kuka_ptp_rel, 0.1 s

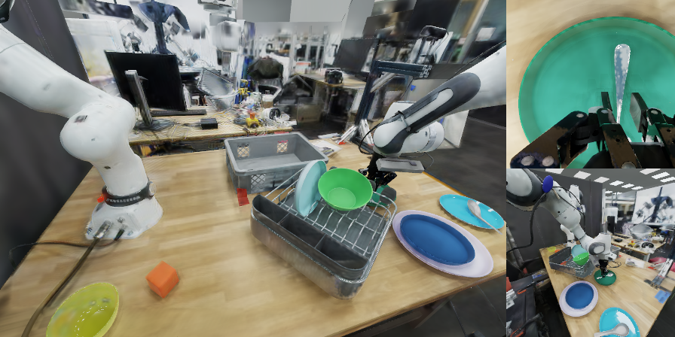R joints -2 53 -3 -93 7 145 11, 667 -58 30, -1 1 -100, 36 93 0, 25. Camera 187 577 536, 80 -24 -55, -27 -96 2

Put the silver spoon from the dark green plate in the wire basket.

PTP_REL {A1 -0.01, A2 0.37, A3 0.03, A4 0.26, A5 0.01, A6 0.11, A7 0.01}
GRIP(24.5)
